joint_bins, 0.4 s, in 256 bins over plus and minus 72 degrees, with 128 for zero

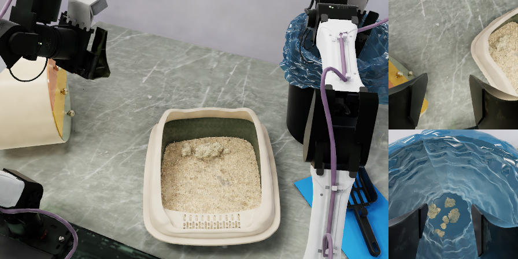R joints 15 128 130 -40 27 16, 580 -221 238, 79 -26 -55, -28 -96 5, 66. L joints -9 57 67 -47 5 4, 274 248 276, 78 -21 -59, -25 -97 1, 60. Camera -368 -250 903, 63 27 -73, 38 -92 -2

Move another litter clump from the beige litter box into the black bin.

145 95 111 129 149 130 201 128 128 128 128 128 128 176
